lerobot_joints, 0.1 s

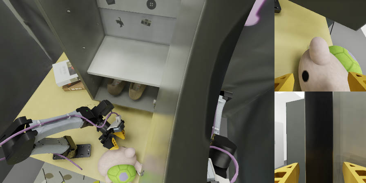R joints 157 54 46 55 55 -42, -158 -93 485, -3 91 42, 100 3 1, 49. L joints -55 73 34 -28 64 29, 8 38 134, -64 -65 -40, -74 40 54, 63. Camera -153 -39 889, 50 -3 -86, -7 -100 0
{"right_j1.pos": 156.7, "right_j2.pos": 53.8, "right_j3.pos": 45.7, "right_j4.pos": 54.9, "right_j5.pos": 55.2, "right_j6.pos": -42.0, "right_grip.pos": 53, "left_j1.pos": -55.0, "left_j2.pos": 72.9, "left_j3.pos": 34.1, "left_j4.pos": -28.3, "left_j5.pos": 64.3, "left_j6.pos": 28.9, "left_grip.pos": 68}

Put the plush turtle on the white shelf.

{"right_j1.pos": 156.7, "right_j2.pos": 53.8, "right_j3.pos": 45.7, "right_j4.pos": 54.9, "right_j5.pos": 55.2, "right_j6.pos": -42.0, "right_grip.pos": 53, "left_j1.pos": -55.1, "left_j2.pos": 72.9, "left_j3.pos": 33.8, "left_j4.pos": -28.3, "left_j5.pos": 64.0, "left_j6.pos": 28.7, "left_grip.pos": 67}
